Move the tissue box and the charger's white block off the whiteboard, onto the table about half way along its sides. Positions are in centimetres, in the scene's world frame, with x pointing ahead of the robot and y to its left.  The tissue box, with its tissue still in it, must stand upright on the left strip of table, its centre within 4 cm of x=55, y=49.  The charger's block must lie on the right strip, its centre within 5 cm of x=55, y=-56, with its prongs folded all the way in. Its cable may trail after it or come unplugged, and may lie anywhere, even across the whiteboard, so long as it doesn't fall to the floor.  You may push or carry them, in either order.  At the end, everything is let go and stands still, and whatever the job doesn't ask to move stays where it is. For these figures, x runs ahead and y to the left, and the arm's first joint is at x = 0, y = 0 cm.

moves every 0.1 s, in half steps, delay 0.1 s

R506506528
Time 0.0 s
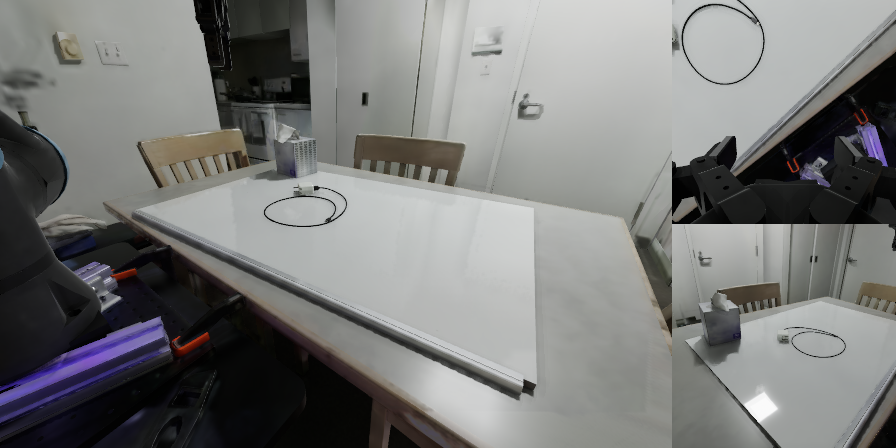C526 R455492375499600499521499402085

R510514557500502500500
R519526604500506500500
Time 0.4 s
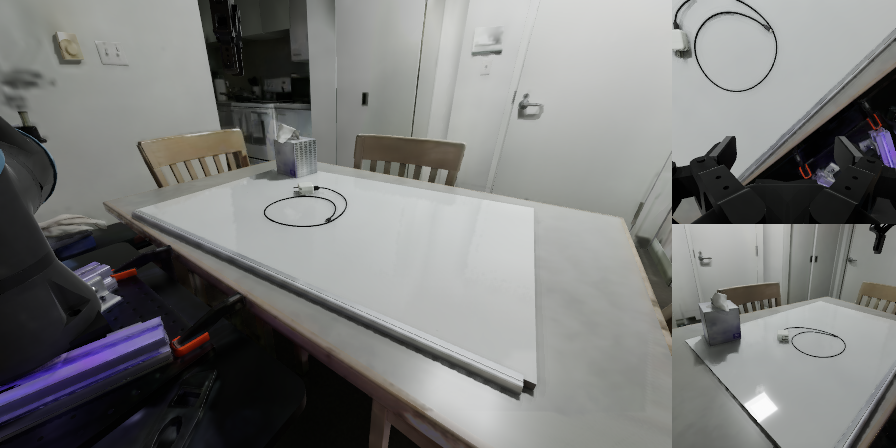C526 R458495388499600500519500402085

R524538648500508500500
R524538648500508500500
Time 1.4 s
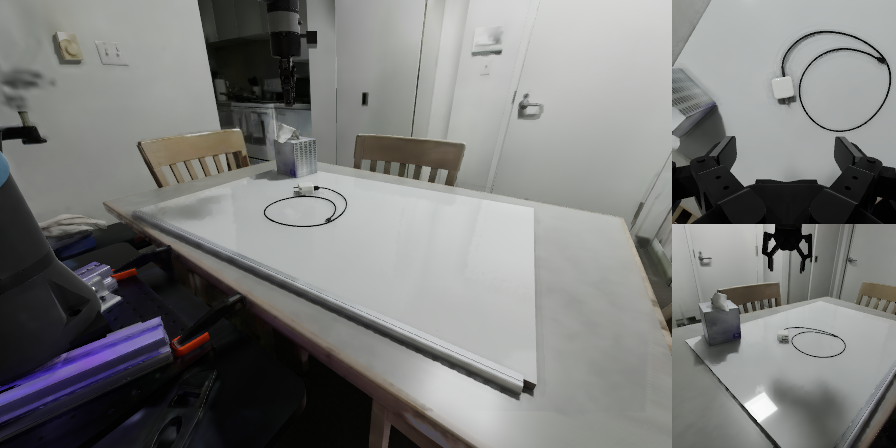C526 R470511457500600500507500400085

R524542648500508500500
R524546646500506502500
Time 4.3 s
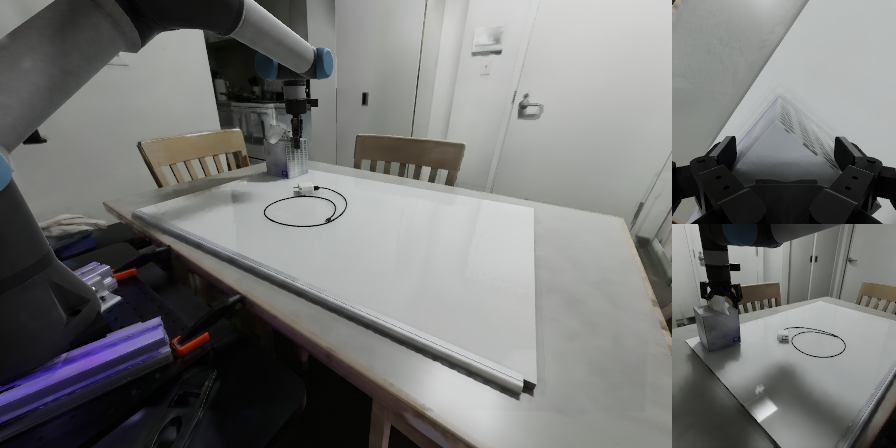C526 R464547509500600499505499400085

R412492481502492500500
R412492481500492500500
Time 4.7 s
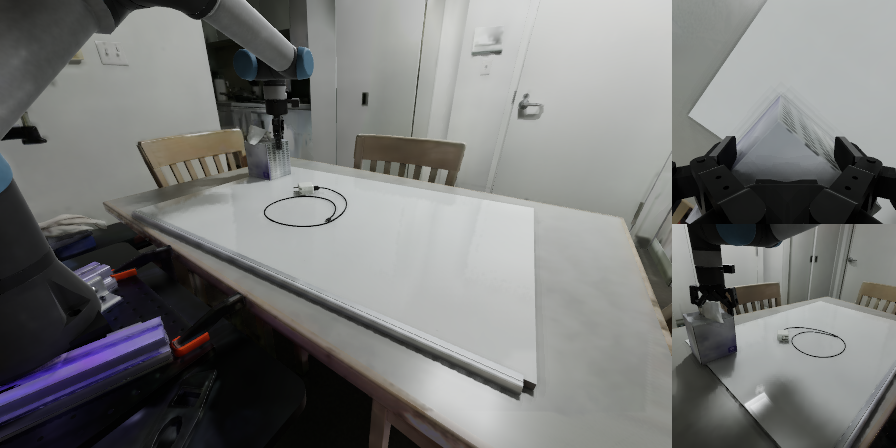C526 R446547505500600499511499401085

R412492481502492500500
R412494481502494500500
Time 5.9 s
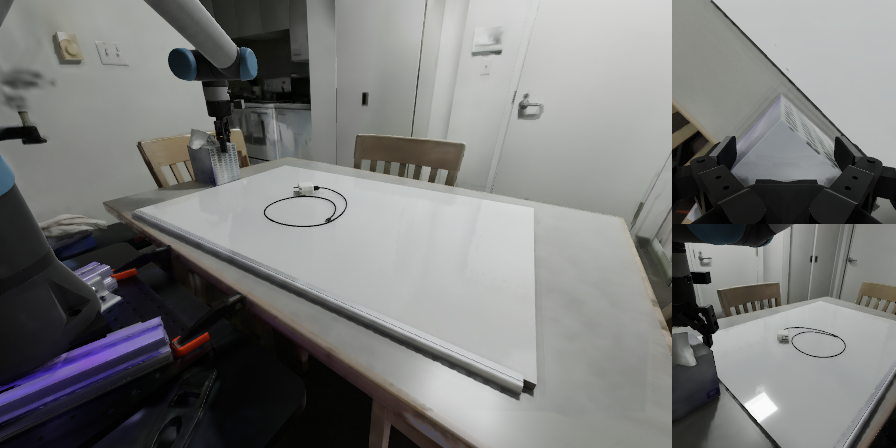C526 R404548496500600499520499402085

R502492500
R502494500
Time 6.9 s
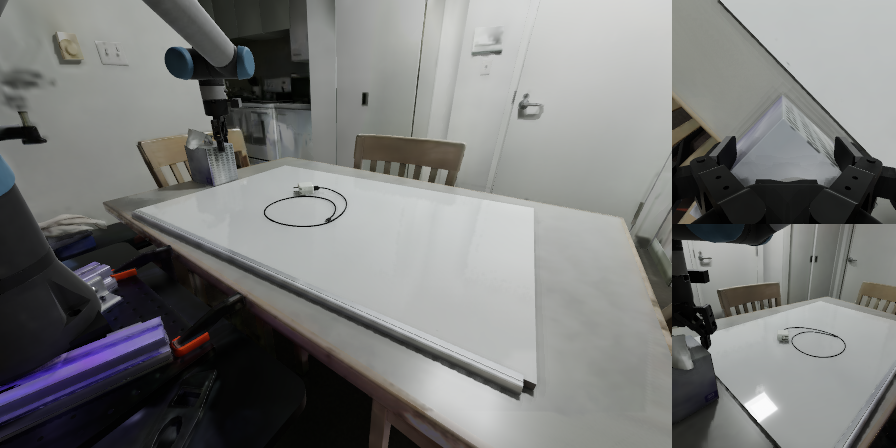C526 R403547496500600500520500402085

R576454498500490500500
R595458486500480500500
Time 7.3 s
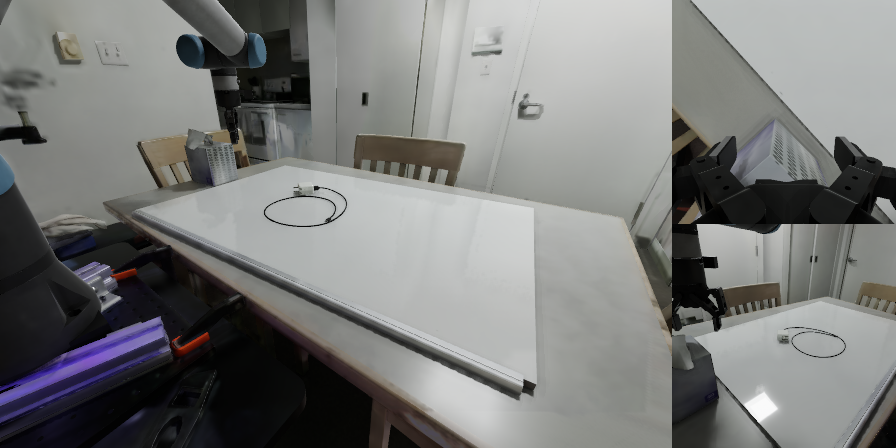C526 R417540495500600500529500404085

R617532413500426500500
R617534413500426500500
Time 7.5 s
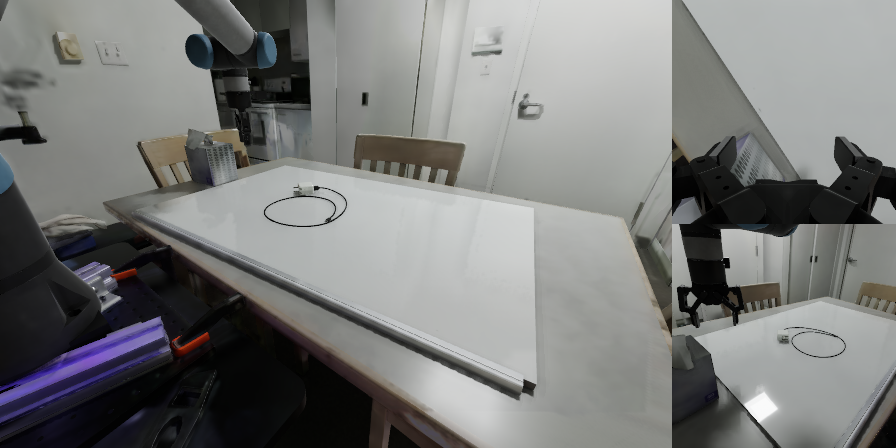C526 R427542488500600500548500412085

R615536412500428502500
R615538412500428502500
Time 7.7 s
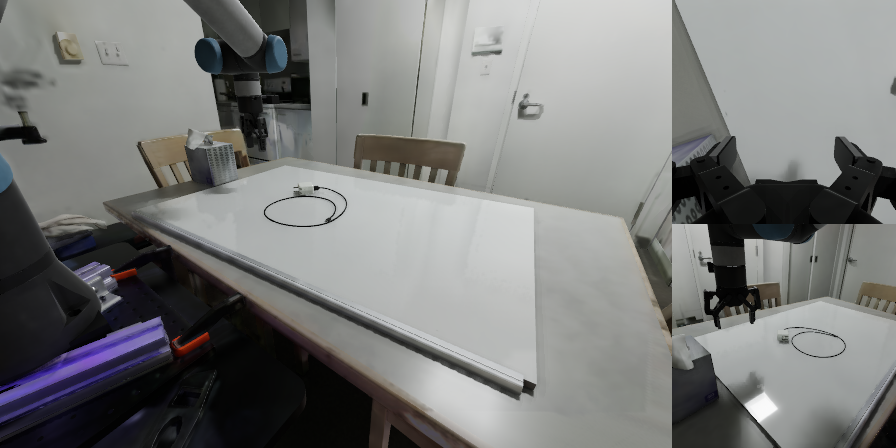C526 R438545479500600500568500426085

R613538412500428500500
R613538410500428500500
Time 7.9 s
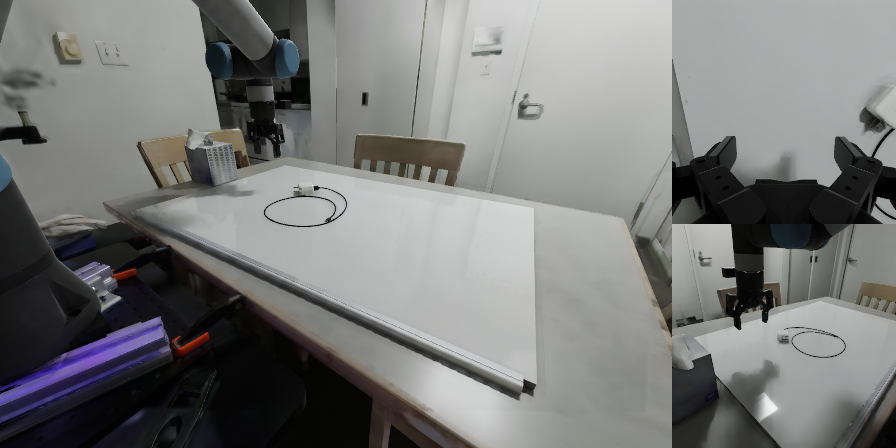C526 R448549471500600500583500444085

R613536412500430500500
R613536414500430500500
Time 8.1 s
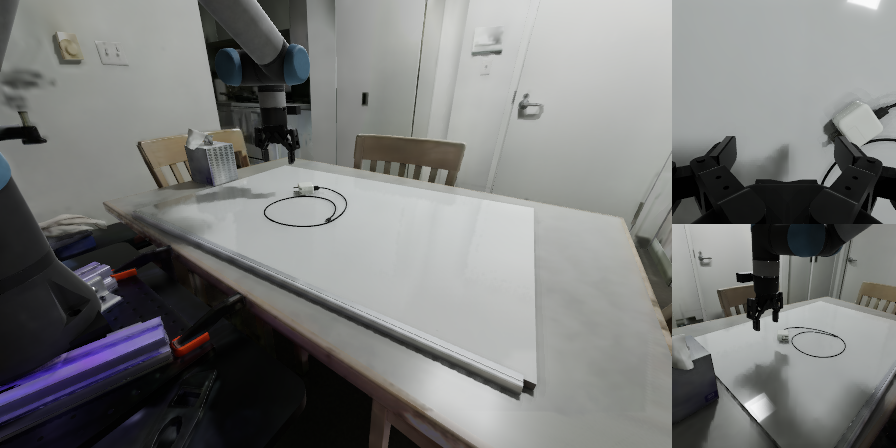C526 R458552463500600500594500465085

R592526432500456500500
R574516448500482500500
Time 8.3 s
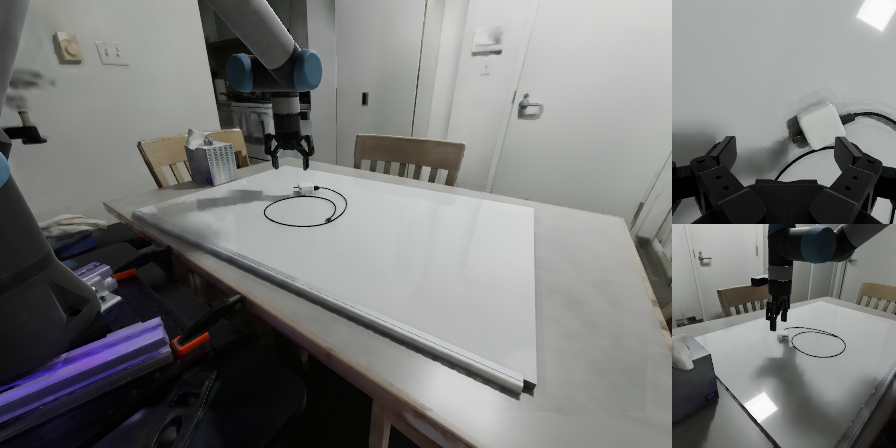C526 R468555455500600500599500485085

R540506476
R519502490
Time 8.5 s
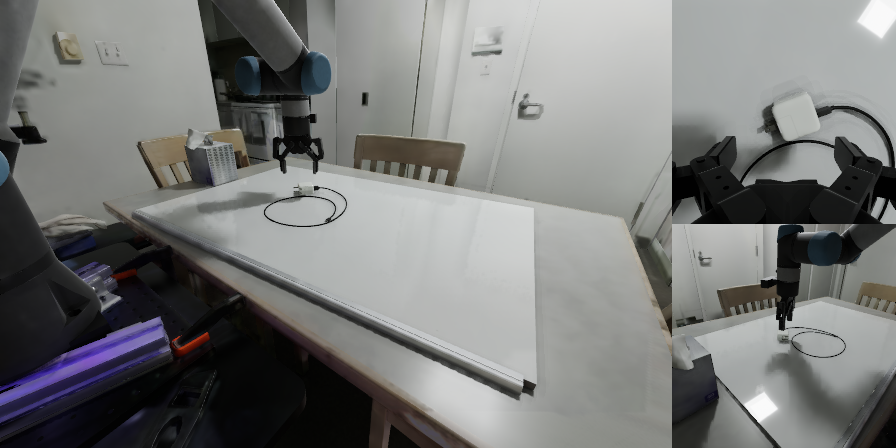C526 R474556451500600500599500489085

hold
hold
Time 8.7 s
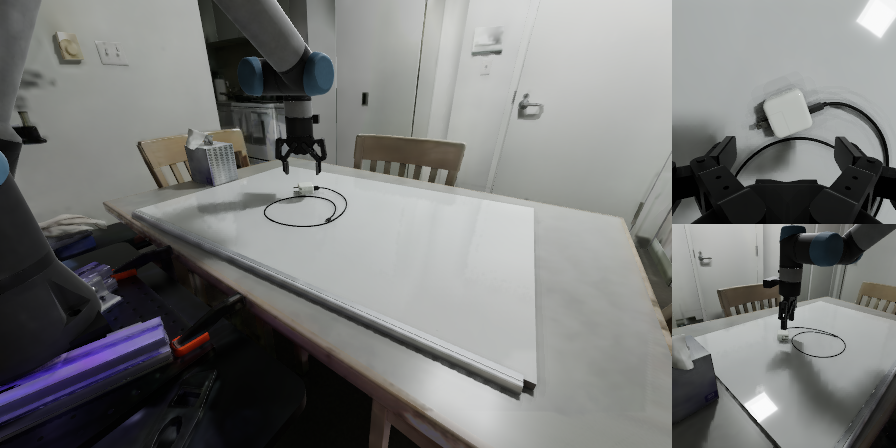C526 R475557451500600500599500489085

R499518504
R499538506
R499550506500498500500
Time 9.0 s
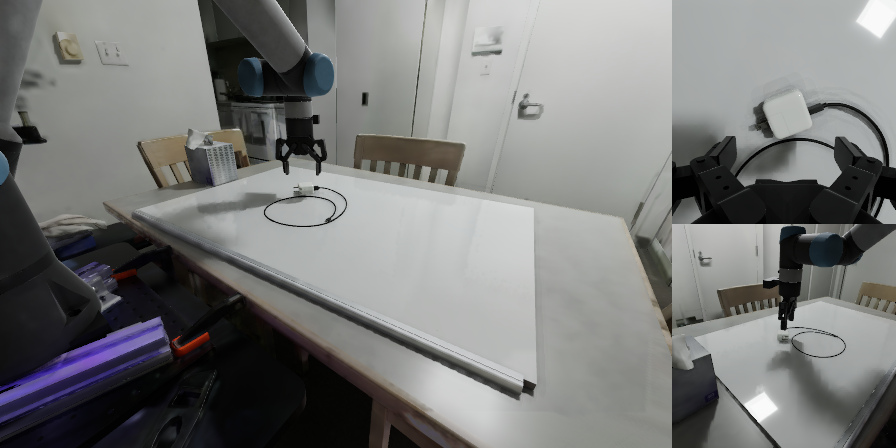C526 R476558451500600500599500489085

R497548503
R496546501
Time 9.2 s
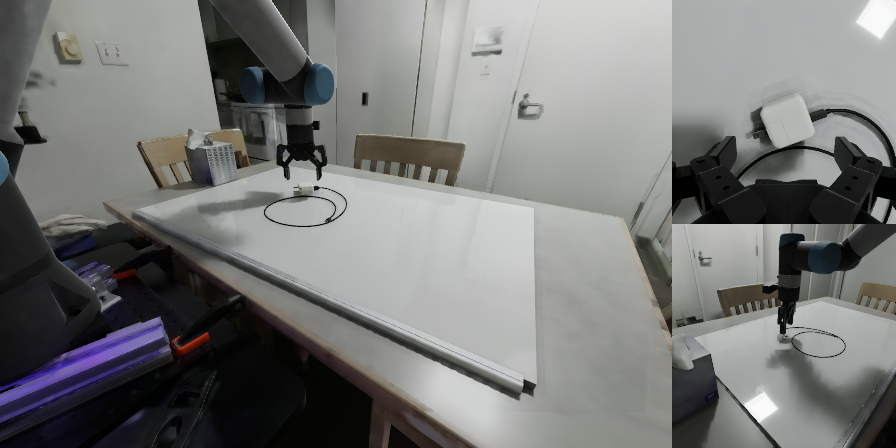C526 R476562452501600500599499489085

R496546501
R496532499
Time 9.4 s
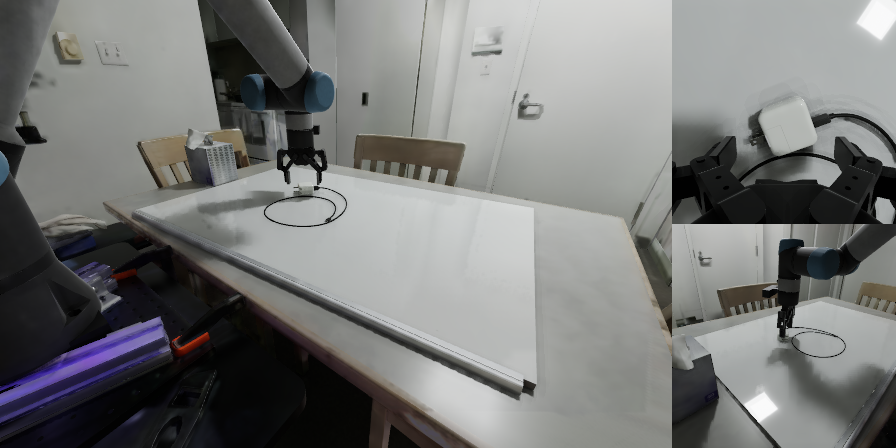C526 R476565452501600500599499489085

R496518499
R494506499500500502460
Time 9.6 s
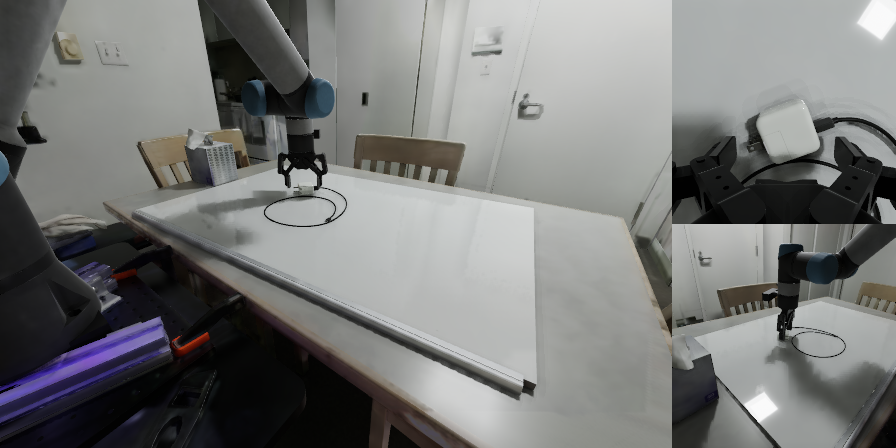C526 R476568452501600500599499489085

R496502499500500502460
R496500499500500502460
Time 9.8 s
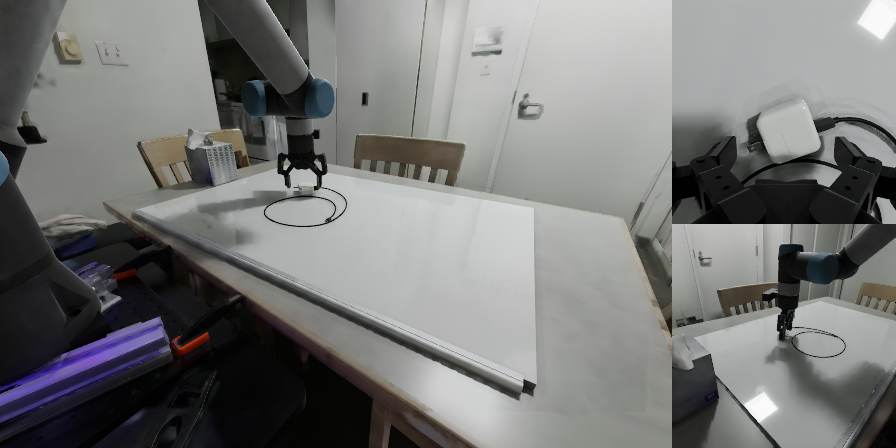C526 R476568452500600500599500489077

R498496498500500500460
R498496500500500500460
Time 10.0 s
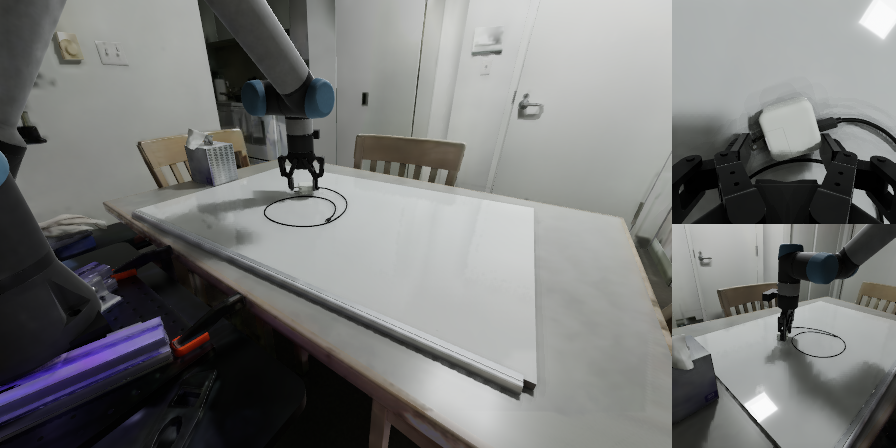C526 R475568452500600500599500489053

R500496500500500500460
R500496500500500500460
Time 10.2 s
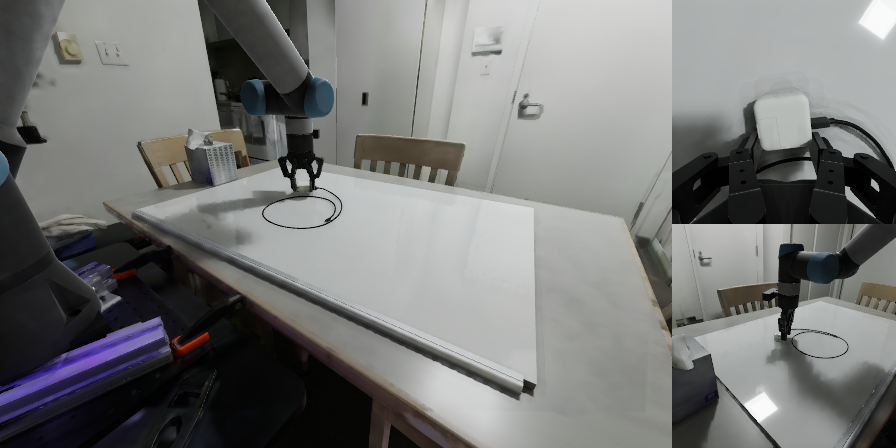C526 R475567452500600500599500489042

R500498500500500500460
R500498502500500500460
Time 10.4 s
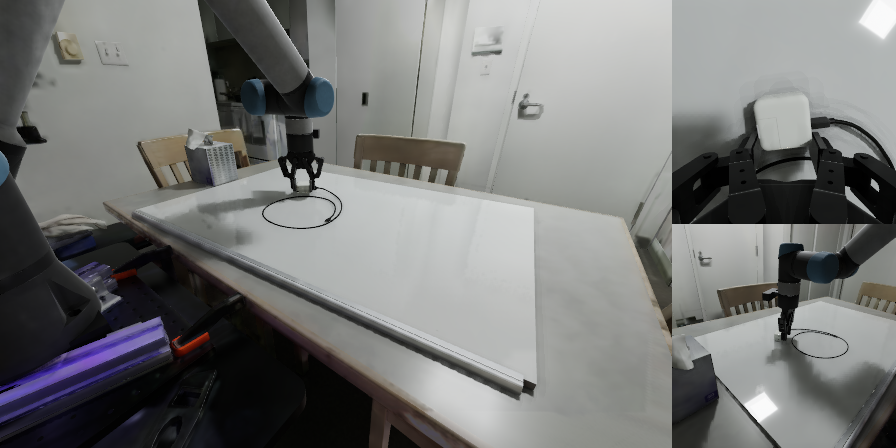C526 R475567451500600500599500489042

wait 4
R508474493
R516450485
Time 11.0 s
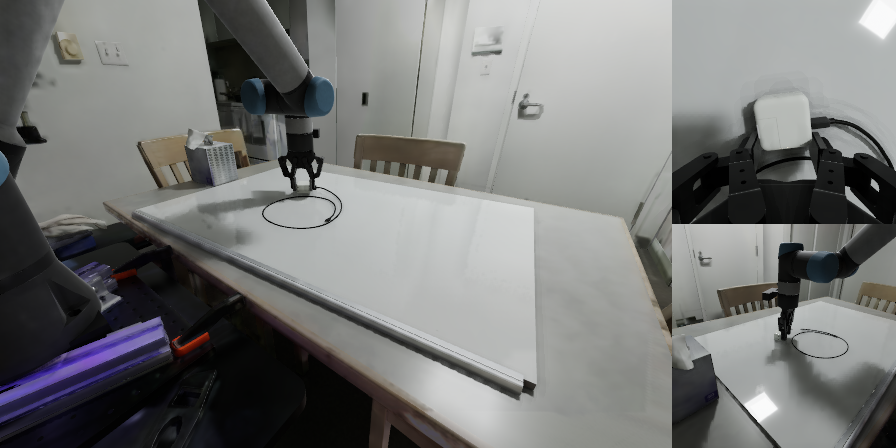C526 R475567451500600500599500489042

R546442457500514500490
R572454432500528500490
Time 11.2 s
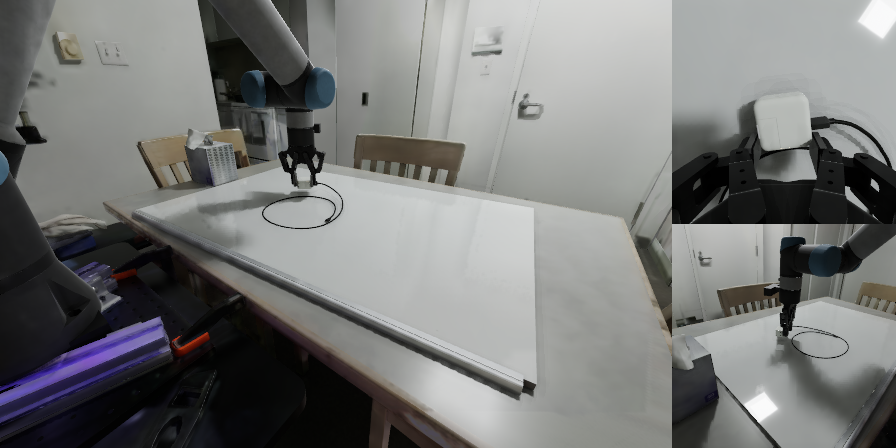C526 R477562450500600500599500489042

R600476407500542500490
R606490398500544500490
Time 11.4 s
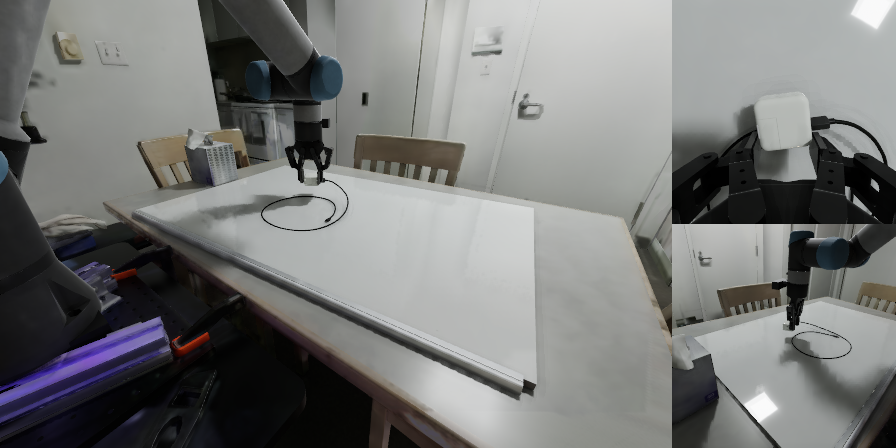C526 R484558443500600500598500479042

R611500393500546500490
R609498392500546500490
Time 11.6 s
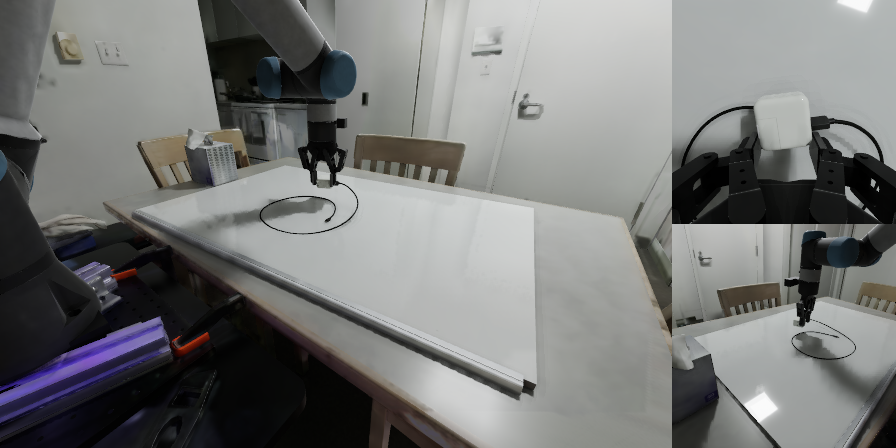C526 R494558433500600500594500465042

R611500393500546500490
R609500392500546500490
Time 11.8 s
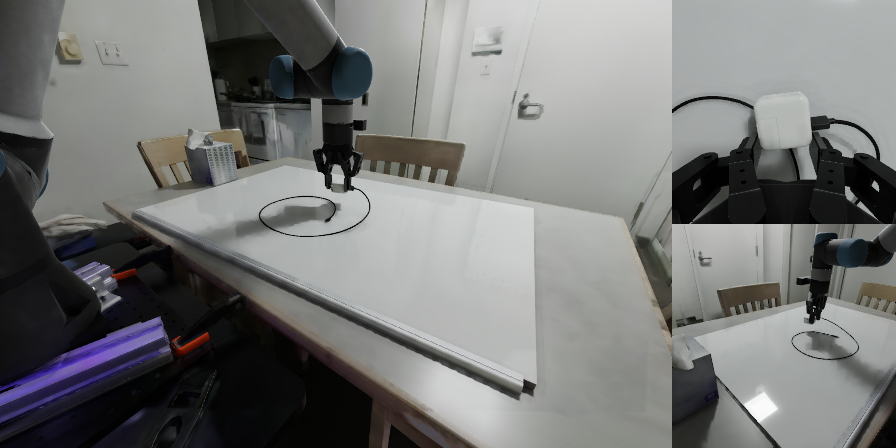C526 R504558424500600500587500452042

R609500392500546498490
R609500392500548500490
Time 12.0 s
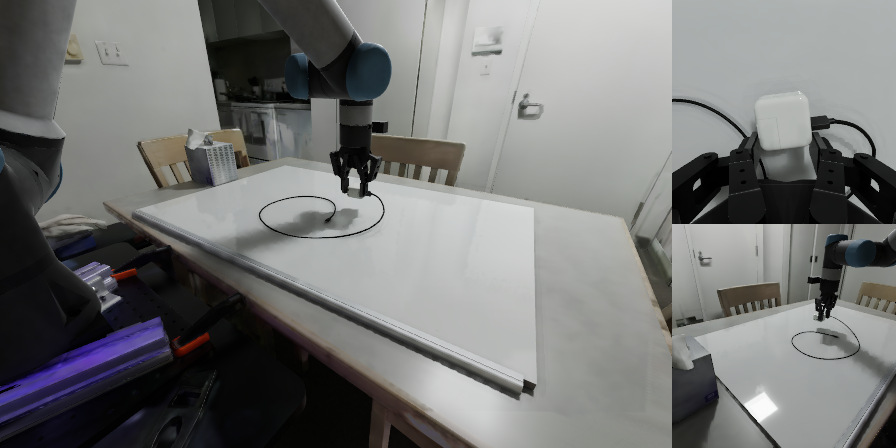C526 R514558414500600500579500439042

R609502390500548500490
R609504392500546500490
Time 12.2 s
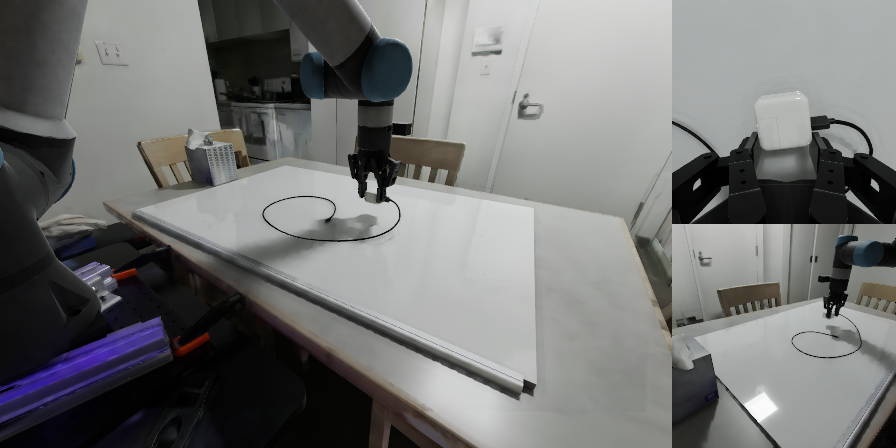C526 R524558404500600500569500428042

R609504392500546500490
R609504392500546500490
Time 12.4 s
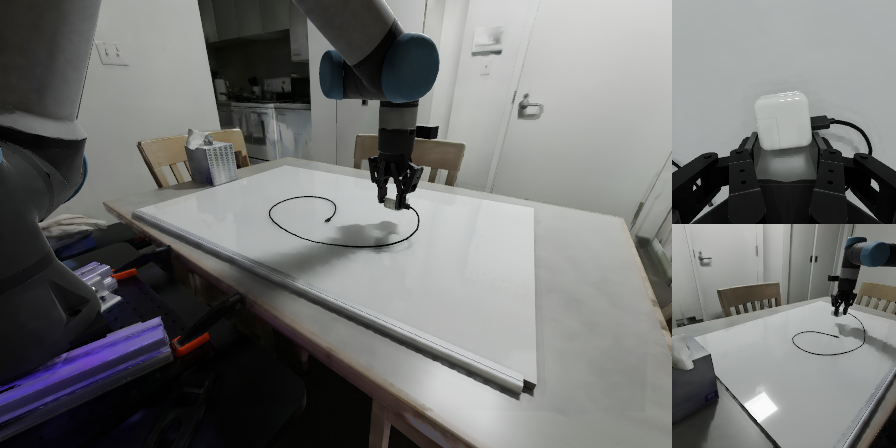C526 R534558395500600500558500419042

R609504390500546500490
R609506390500546500490
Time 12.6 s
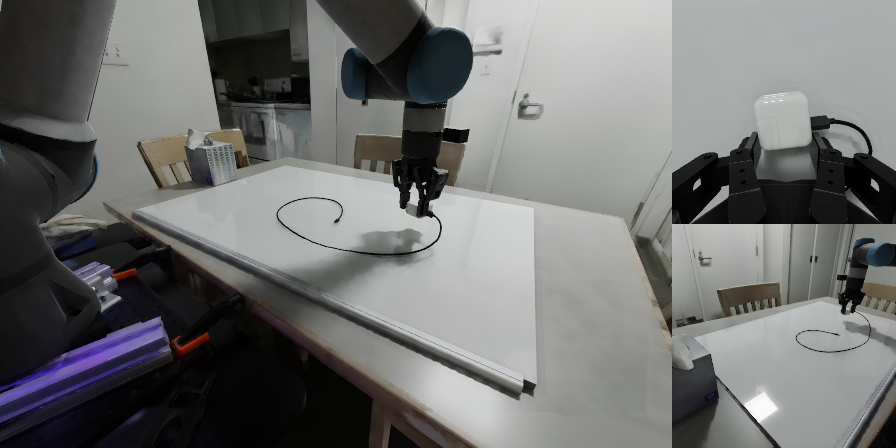C526 R544558385500600500545500411042

R609504392500546500490
R609506392500546502490
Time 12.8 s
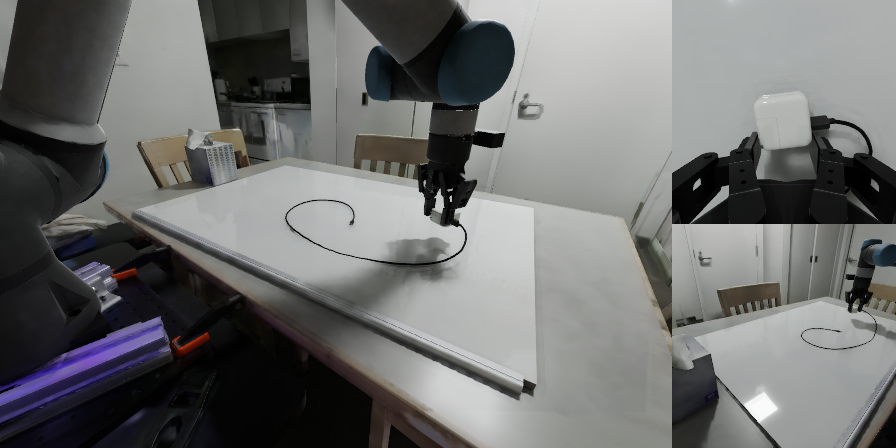C526 R554558375501600500532500405042

R607506392500546502490
R609506390500546502490
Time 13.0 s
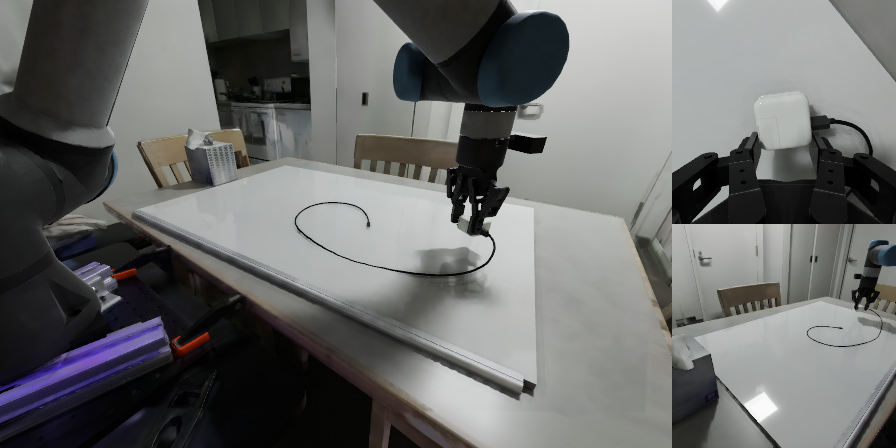C526 R564558366500600500518500402042

R607506390500548500490
R607506392500546500490
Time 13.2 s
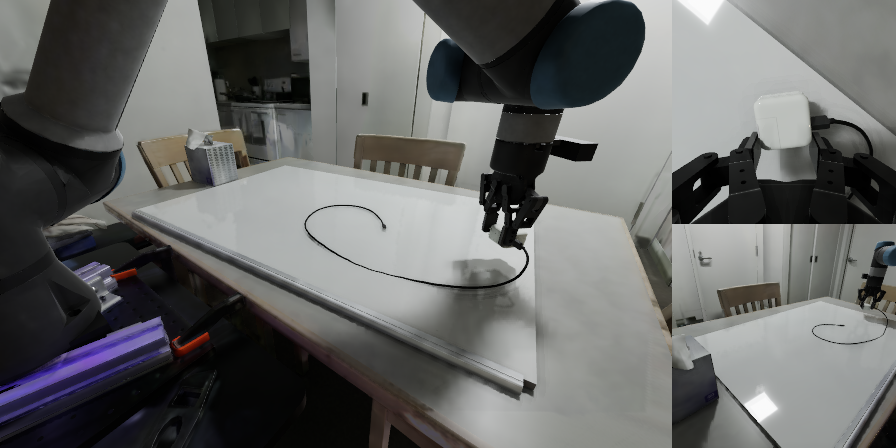C526 R574558356500600500503500400042

R594516404500544500490
R584526414500538500490
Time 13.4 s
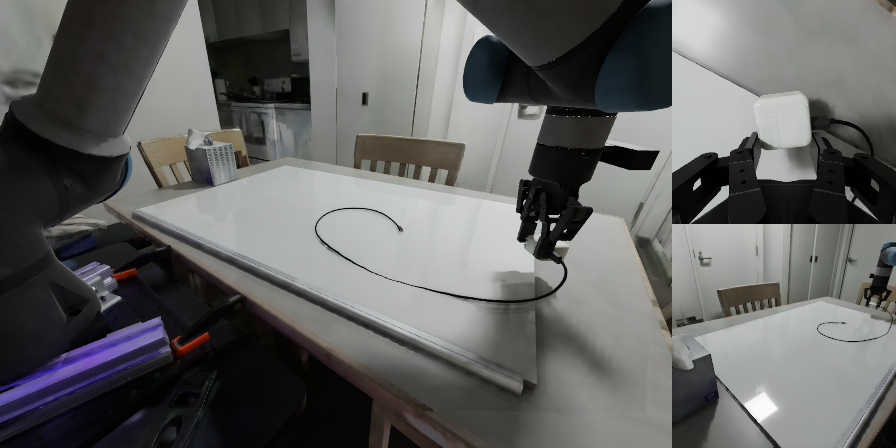C526 R584558346500600500488500401042

R556544440500524500490
R537554459500510502490
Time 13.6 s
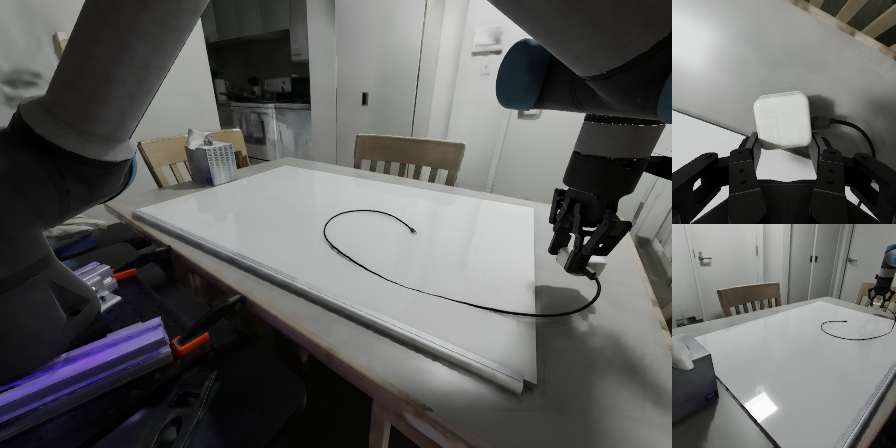C526 R591560339501600500477500403042

R514550483
R508538490
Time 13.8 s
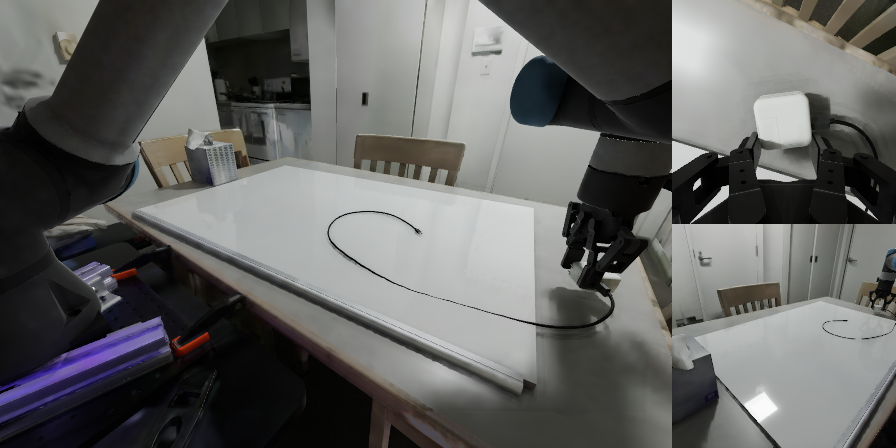C526 R594565337500600500475500403042

R501522494
R499514496
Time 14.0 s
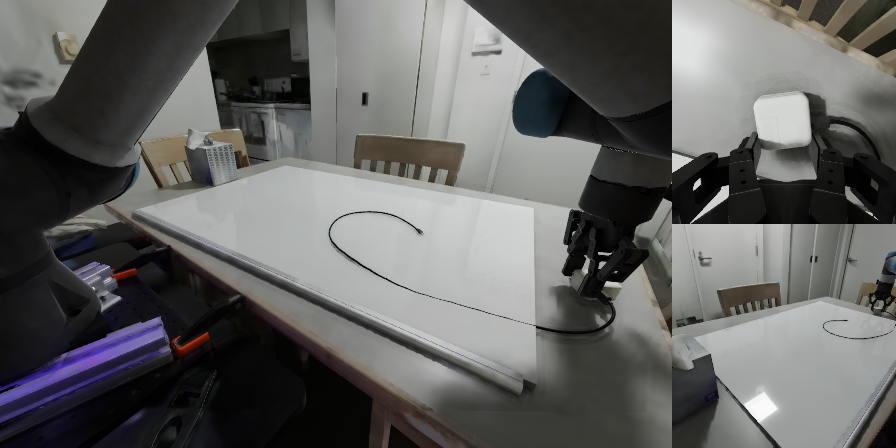C526 R595567336500600500475500403042

R499506496
R499506496
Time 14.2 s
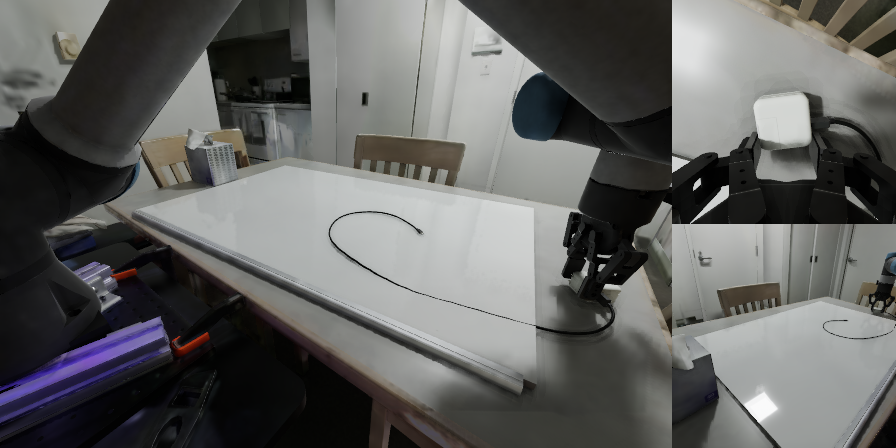C526 R595568336500600500475500403042

R499504496
R499504496
R498504498
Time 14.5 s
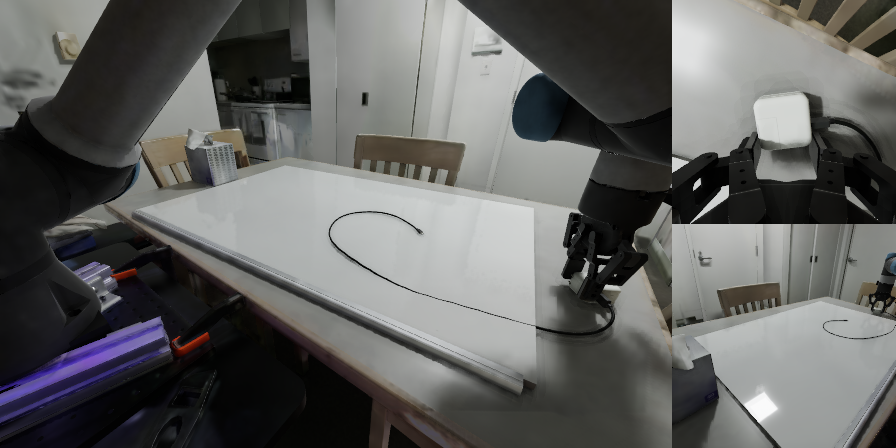C526 R595568336500600500475500403042

hold
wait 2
R500502498500500500540
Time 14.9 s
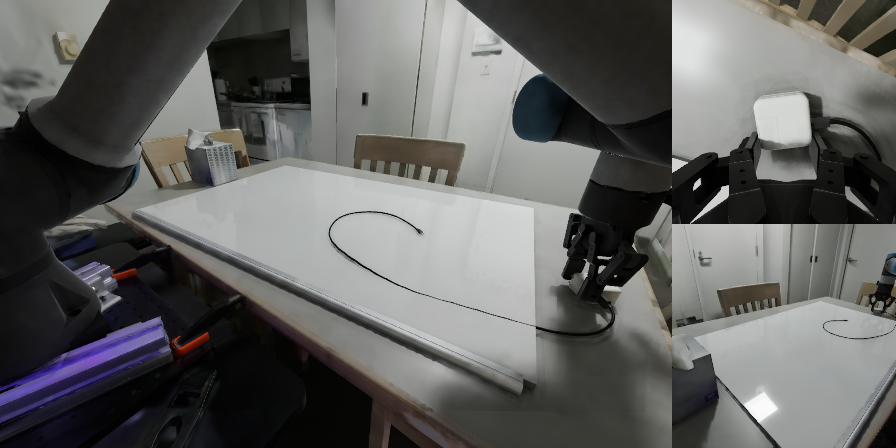C526 R595568336500600500475500403042

R500502500500500500540
R500500500500500500540
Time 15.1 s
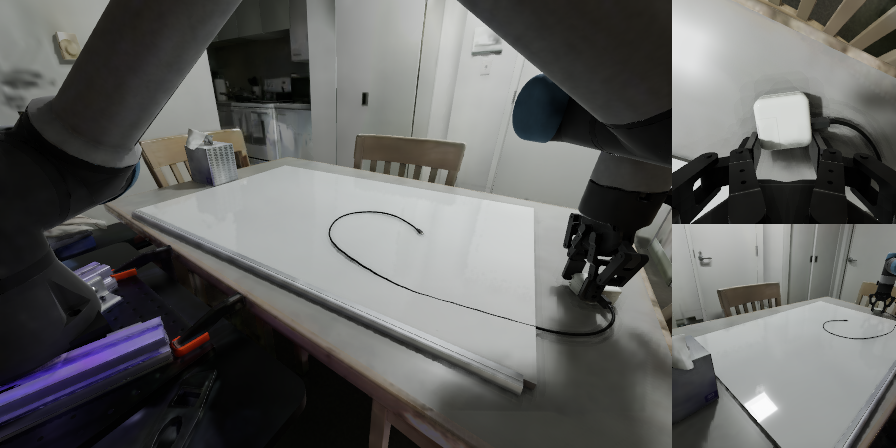C526 R595568336500600500475500403045

R500500500500500500537
R500490500500500500524
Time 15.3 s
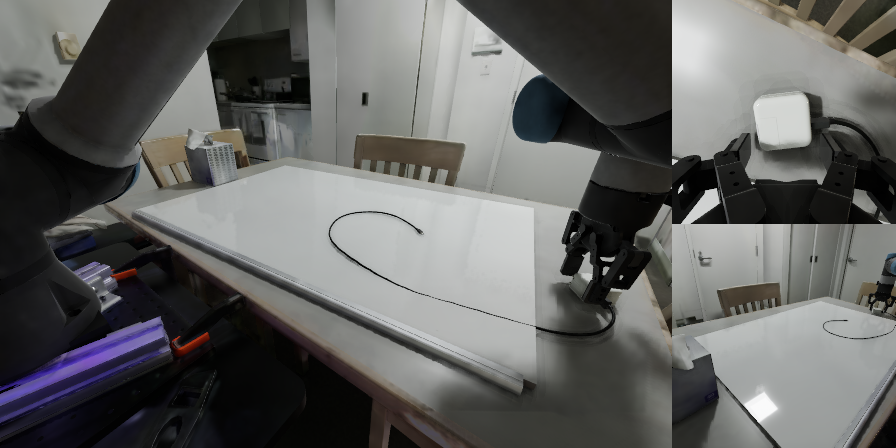C526 R595569336500600500475500403066

R500480500500500500512
R500448500
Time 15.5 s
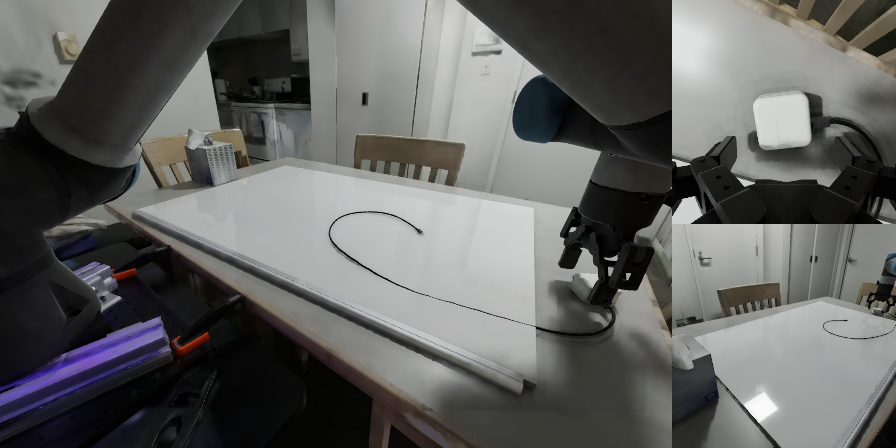C526 R594568335499600500475499403084

R502422500
R504398501
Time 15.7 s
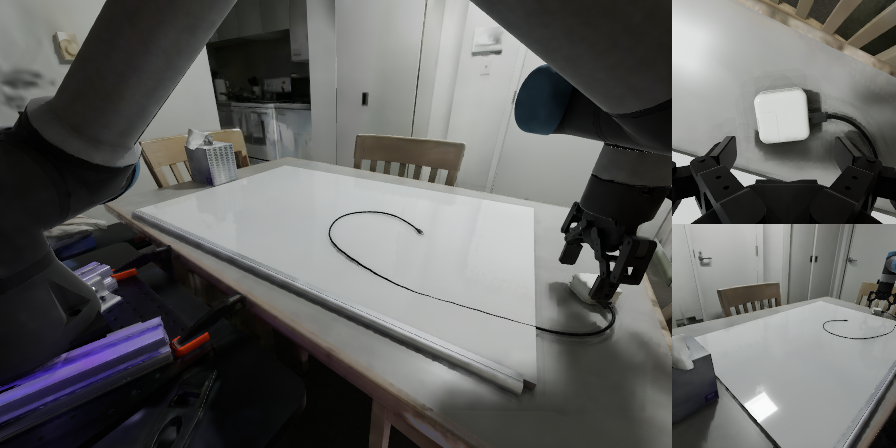C526 R594565336499600500475499403085

R506392501
R506406501
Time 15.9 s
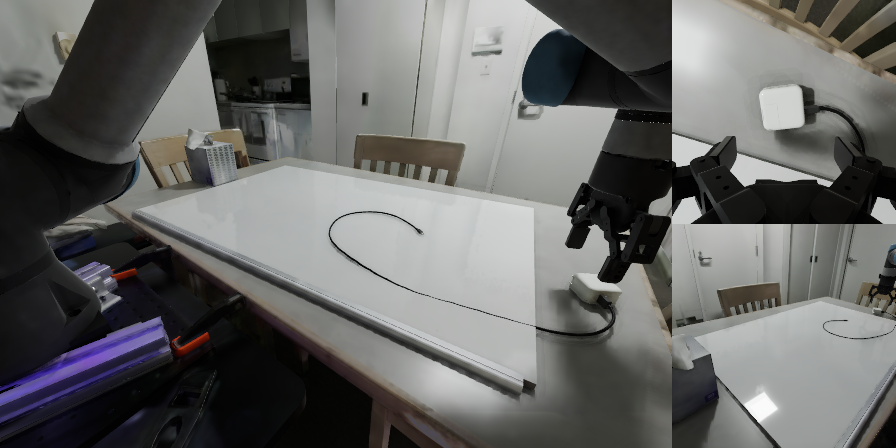C526 R594556335499600500475499403085

R504426501
R504458501
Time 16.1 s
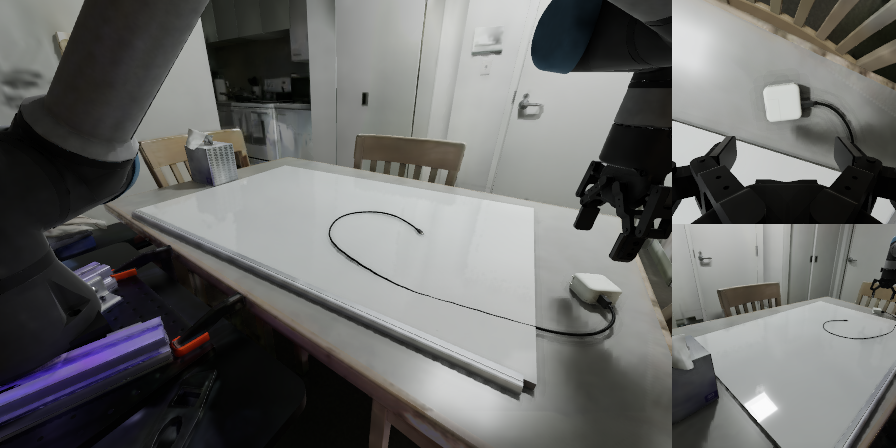C526 R594549335499600500475499403085

R504474501
R504486501
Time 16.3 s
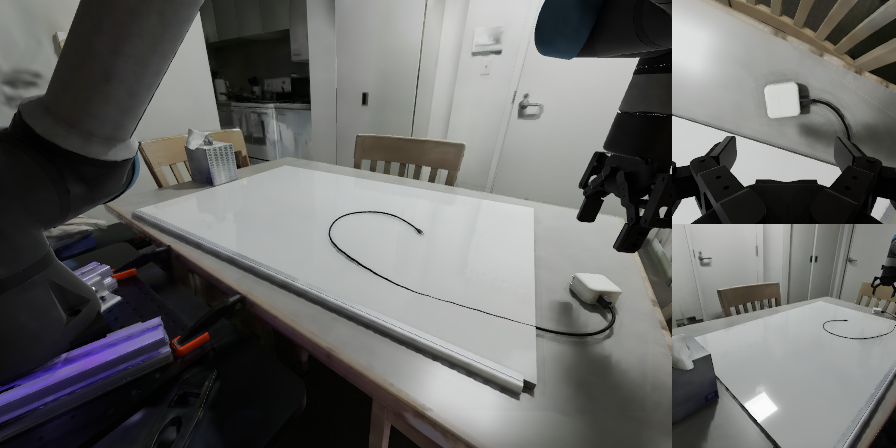C526 R594547335499600500475499403085

R504486501
R504486501
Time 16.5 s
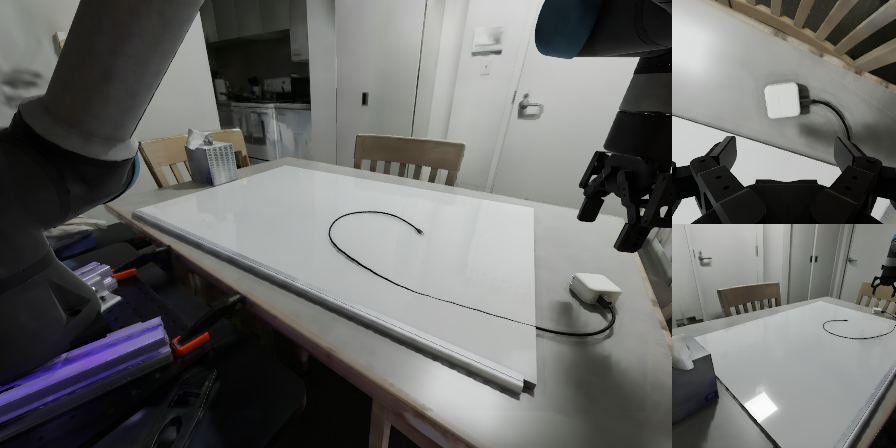C526 R594546335499600500475499403085

R502490500
R500494500
